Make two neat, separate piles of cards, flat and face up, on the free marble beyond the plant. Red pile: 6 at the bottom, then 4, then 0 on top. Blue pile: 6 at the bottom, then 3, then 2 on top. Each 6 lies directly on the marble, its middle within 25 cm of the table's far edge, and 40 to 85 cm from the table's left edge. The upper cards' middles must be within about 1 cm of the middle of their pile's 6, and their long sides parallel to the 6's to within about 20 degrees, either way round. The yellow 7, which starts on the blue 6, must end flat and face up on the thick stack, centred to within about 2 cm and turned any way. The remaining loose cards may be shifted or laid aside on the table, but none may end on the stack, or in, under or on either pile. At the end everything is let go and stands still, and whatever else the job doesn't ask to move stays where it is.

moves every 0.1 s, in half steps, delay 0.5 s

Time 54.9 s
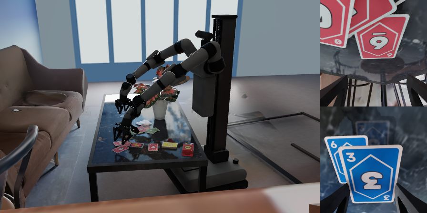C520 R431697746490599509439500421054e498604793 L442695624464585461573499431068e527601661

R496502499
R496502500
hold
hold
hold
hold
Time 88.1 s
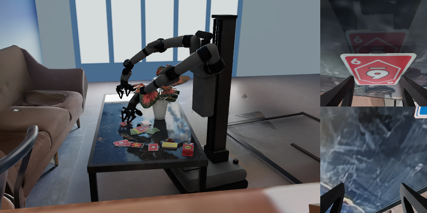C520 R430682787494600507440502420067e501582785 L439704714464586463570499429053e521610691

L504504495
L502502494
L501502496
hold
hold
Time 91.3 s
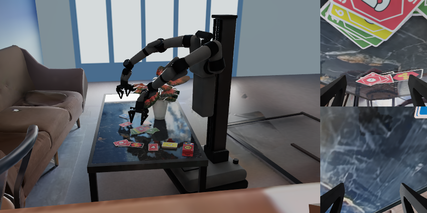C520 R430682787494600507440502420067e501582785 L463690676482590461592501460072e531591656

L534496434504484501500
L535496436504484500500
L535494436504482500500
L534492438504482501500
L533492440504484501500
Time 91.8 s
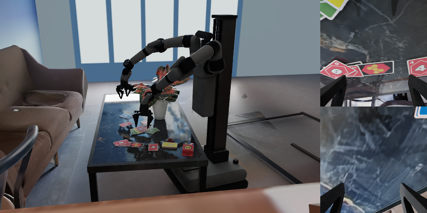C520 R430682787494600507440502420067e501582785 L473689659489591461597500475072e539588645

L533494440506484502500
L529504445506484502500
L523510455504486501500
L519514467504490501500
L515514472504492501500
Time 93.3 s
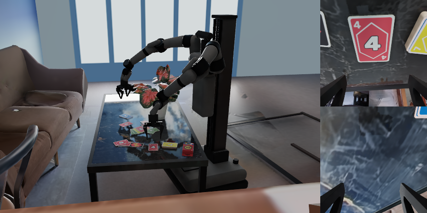C520 R430682787494600507440502420067e501582785 L492693630504594466600498504072e554587633

L492498499
L492498499
L492498499
L492498499
L494498500
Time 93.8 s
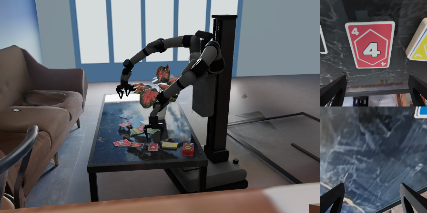C520 R430682787494600507440502420067e501582785 L493696630504594466600497504072e554589633

hold
hold
hold
L498518499
L498530499
L502536501500500500500
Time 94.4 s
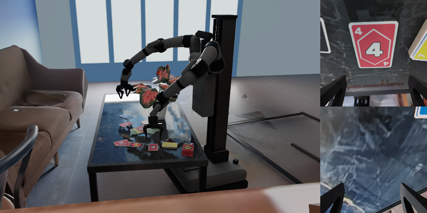C520 R430682787494600507440502420067e501582785 L492696630503594466600499504072e553589633

L503528503
L500520500
L498514499
L498512499
L500510500
L500508500
L500506500
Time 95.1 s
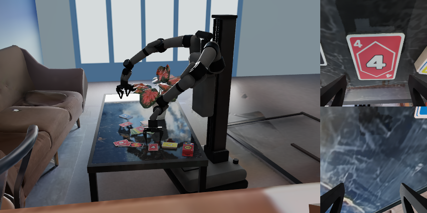C520 R430682787494600507440502420067e501582785 L491702630502594466600499504072e552593633

L500506500
L499506502
L500508500
L500506500
hold
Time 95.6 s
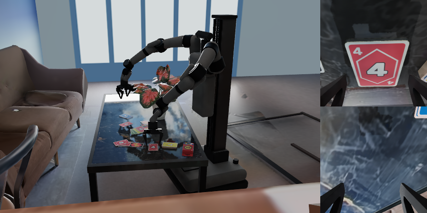C520 R430682787494600507440502420067e501582785 L491705630502594466600499504072e551595634

hold
hold
hold
L500502500500498500495
L500504500499498502495
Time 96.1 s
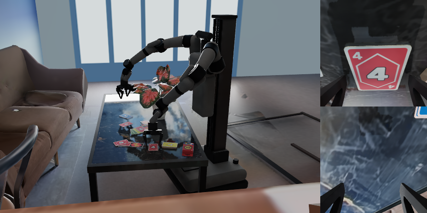C520 R430682787494600507440502420067e501582785 L491706630502594466600499504072e551596634

L500504500500500500495
L502504501500500500495
L502502501500500500495
L500502500500500500495
L499502502500500500495
L499502502500500500495
L502502501500500500495
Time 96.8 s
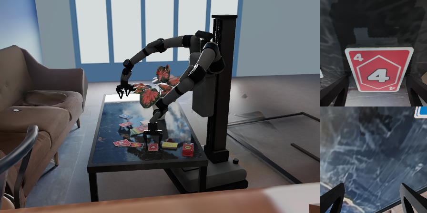C520 R430682787494600507440502420067e501582785 L491706630501594466600500504066e551597634

L500502500500500500495
L499502502500500500495
L499502502500500500495
L501490503500500500495
L501476503500500500495
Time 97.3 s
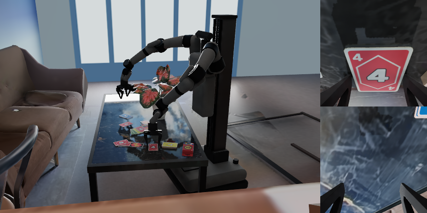C520 R430682787494600507440502420067e501582785 L491706630502594466600500505058e551597634

L502448501500500500495
L501424496500500500507
L507448492
L509482493
L516506504502498494500
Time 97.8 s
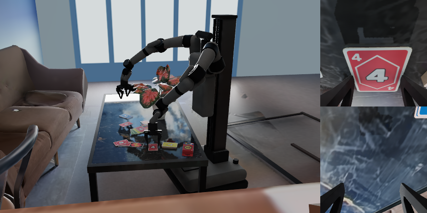C520 R430682787494600507440502420067e501582785 L491706630501594466600500504053e551596634

L515506506502498494500
L509502504
L504500501
hold
hold
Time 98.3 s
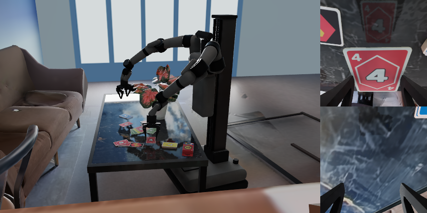C520 R430682787494600507440502420067e501582785 L488695629498593464600503504053e553589633

hold
L486498527500508500500
L470496551500516500500
L457492569500520500500
L450488571499522502500
L451488567499520502500
L454490564499520502500
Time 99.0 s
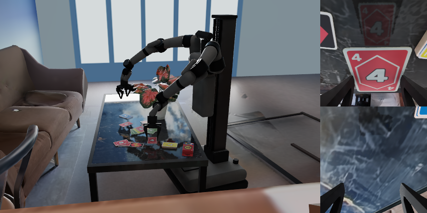C520 R430682787494600507440502420067e501582785 L490695630500594465600501504053e553589634

L454490564499520502500
L452488559497518501500
L455488558497518501500
L451488563499520504500
L451488563499520504500
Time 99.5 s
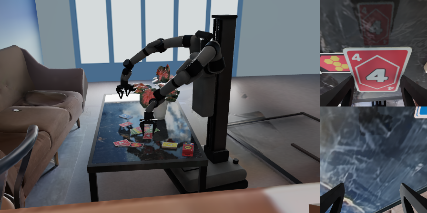C520 R430682787494600507440502420067e501582785 L482695646497594467599499489053e546590638

L451488561499518502500
L452492565501518503500
L452494565499520502500
L456498565499520502500
L456502565499518502500
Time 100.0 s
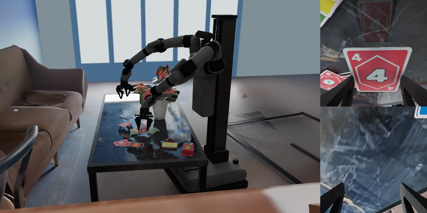C520 R430682787494600507440502420067e501582785 L473693661492594467596499473053e539591644

L456504565499518502500
L456504565501518503500
L457506567501518503500
L457506567499518502500
L459506568500518500500
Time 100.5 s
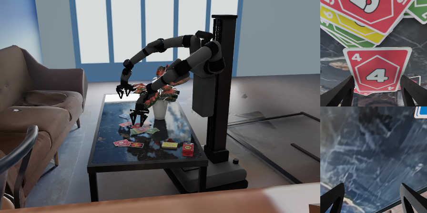C520 R430682787494600507440502420067e501582785 L463692676486594469591499458053e532593653

L459506570502520501500e479530543
L457506567499520502500e480530546
L464508561500516500500
L477504543502510501500
L479500537501508503500
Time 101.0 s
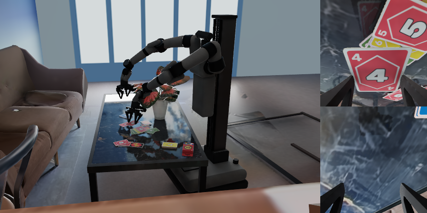C520 R430682787494600507440502420067e501582785 L453694692481594471583499444053e526598663

L478504530499508502500
L478504530499508502500
L482500532501508503500
L484498526501506503500
L485498518
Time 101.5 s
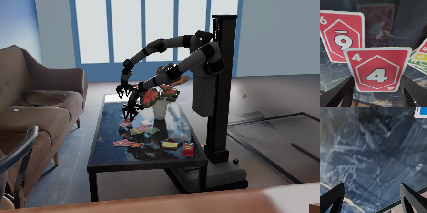C520 R430682787494600507440502420067e501582785 L446696705478594474574499433053e522603673

L486500514501504503500
L487500517
L488498515501504503500
L487498517
L488498515503504503500
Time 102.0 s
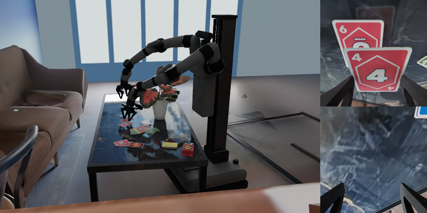C520 R430682787494600507440502420067e501582785 L442697711477594475571498429053e520605679

L489498511
L490498505
L492498503
L492498503
L493496506
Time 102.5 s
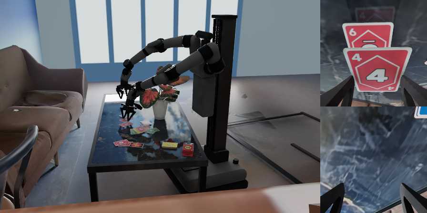C520 R430682787494600507440502420067e501582785 L441697713476594475569498428053e520606682

L493496506
L495498502
L495498502
hold
hold
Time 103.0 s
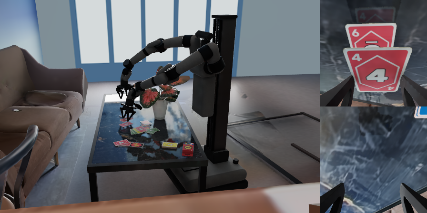C520 R430682787494600507440502420067e501582785 L440697714476594476568499427053e520606682

hold
L500514500
L500526500
L501530503
L500522504
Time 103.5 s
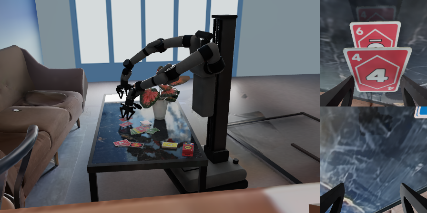C520 R430682787494600507440502420067e501582785 L440697714475594476568500427053e520607683

L500516506
L500512504
L501512503
L499510502
L501510503
L501508503
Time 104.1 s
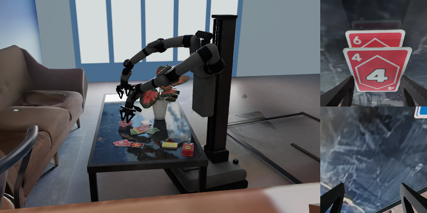C520 R430682787494600507440502420067e501582785 L439702714475594476568500427053e520610685

L501508503
L500506500
hold
hold
hold
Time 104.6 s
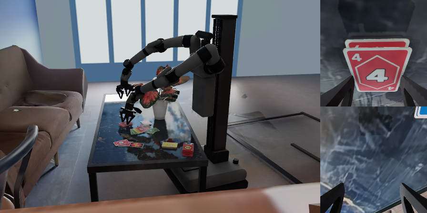C520 R430682787494600507440502420067e501582785 L439705714475594476568500427053e520611687

hold
hold
L500500500500500500523
L500500500500500500523
L500500500500500500514
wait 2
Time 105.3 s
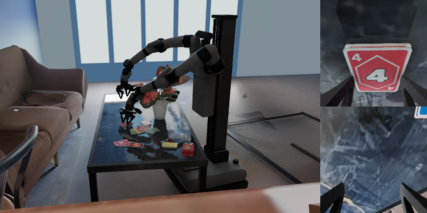C520 R430682787494600507440502420067e501582785 L439705715475594476568500427053e520612688

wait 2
L501454487498502499500
L500410477498506499500
L496416443495506502500
L497456411494504504500
L507484402496502500500
L506492434
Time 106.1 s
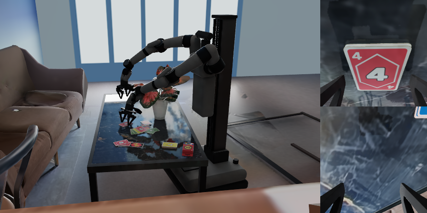C520 R430682787494600507440502420067e501582785 L440705715475594477568500426075e520611687

L503490448498504499500
L506494451500510500500
L505494425499506502500
L504498433
L506496438498504499500
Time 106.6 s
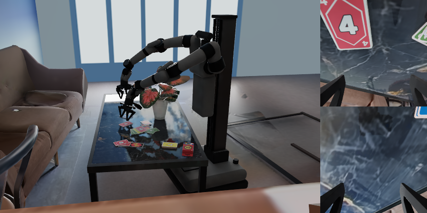C520 R430682787494600507440502420067e501582785 L439691701472593477564500423075e522600672

L506494445498510499500
L505492425497508501500
L505496436
L506496438497504501500
L504494438497508501500
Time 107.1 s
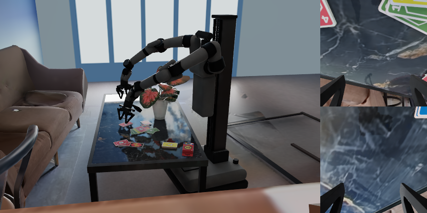C520 R430682787494600507440502420067e501582785 L440690687471593478561500421075e524597665

L505492420497506501500
L504496433
L504496433497502501500
L505496436497508501500
L505494420497508503500
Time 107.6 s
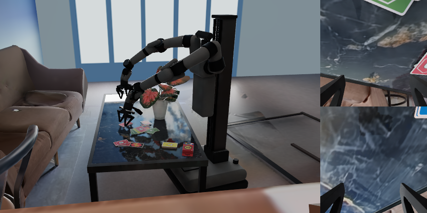C520 R430682787494600507440502420067e501582785 L441689675468593480554501416075e527594659

L504494433
L507504443496502500500
L504512455498506499500
L503514452498504499500
L506516462500504500500
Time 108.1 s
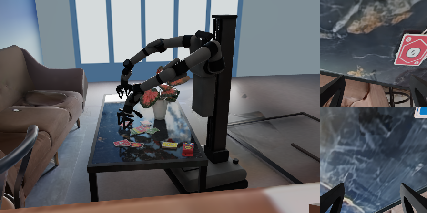C520 R430682787494600507440502420067e501582785 L441688660466592482549501413075e530593655

L503510475e504512491
L501504487
L504512491
L505518493
L503520497
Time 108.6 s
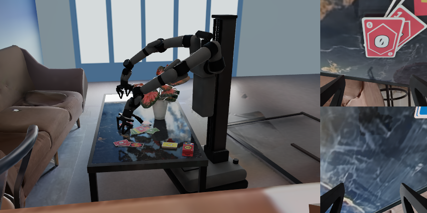C520 R430682787494600507440502420067e501582785 L442689645465591481546499411075e531594653

L500514504
L498512506
L498512499
L498512499
L498508499
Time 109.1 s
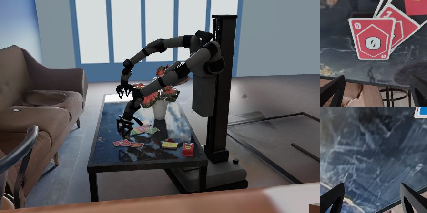C520 R430682787494600507440502420067e501582785 L443692642464592481545499411075e531597653

L497502501
hold
hold
hold
hold
